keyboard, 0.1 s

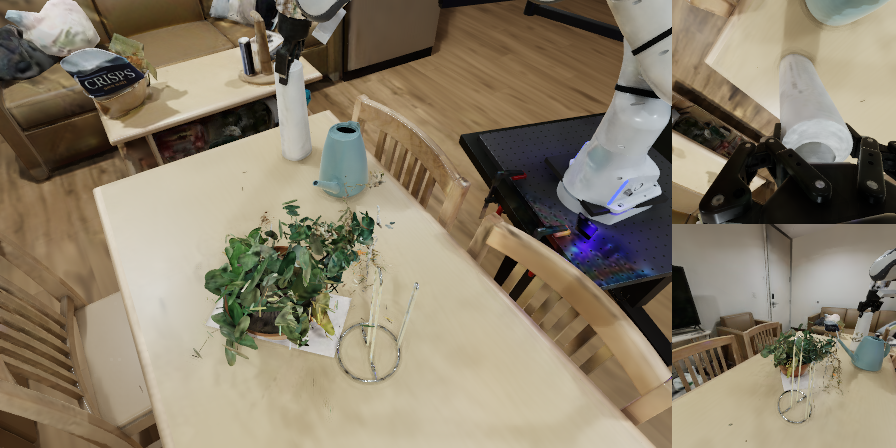R -123 564 986, -18 98 7, -30 2 -95, 69. Camera 816, 0 76 65, 100 1 0

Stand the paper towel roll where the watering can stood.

> z19
